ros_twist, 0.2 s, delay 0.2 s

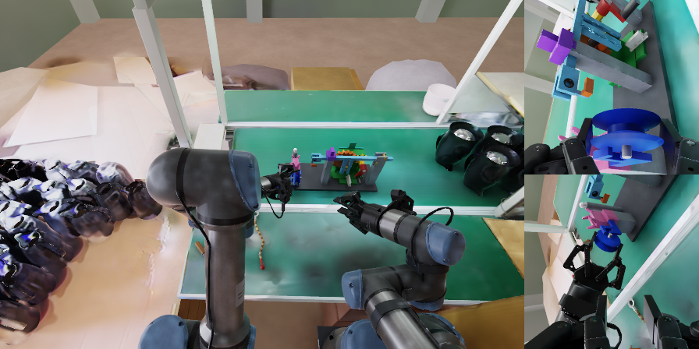R 360 -219 251, 69 46 -57, -40 -41 -82, 34. L 572 -111 121, 57 -72 -40, -57 0 -82, 60. Camera -85 -1 914, 65 2 -76, 3 -100 -1

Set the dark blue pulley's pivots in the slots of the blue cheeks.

right_twist: {linear: {x: 0.000, y: 0.000, z: 0.000}, angular: {x: 0.00, y: 0.00, z: 0.00}}
right_gripper: {position: 0.034}
left_twist: {linear: {x: 0.010, y: -0.001, z: -0.001}, angular: {x: 0.00, y: 0.00, z: 0.00}}
left_gripper: {position: 0.020}
